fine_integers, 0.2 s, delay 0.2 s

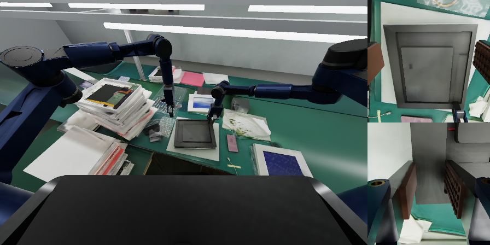R 553 -219 64, 1 2 -100, 3 100 2, 25. L 468 72 268, 0 -1 -100, 100 -2 0, 74. Base. Camera 21 -1 721, 63 1 -78, 0 -100 -1
55253,-21924,6402,425,31288,377,2523,46782,7224,26834,22385,21969,-83,7413,0,0,0

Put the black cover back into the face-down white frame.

55306,-22108,6033,468,31282,368,0,46785,7245,26851,22376,21977,-77,7499,0,0,0
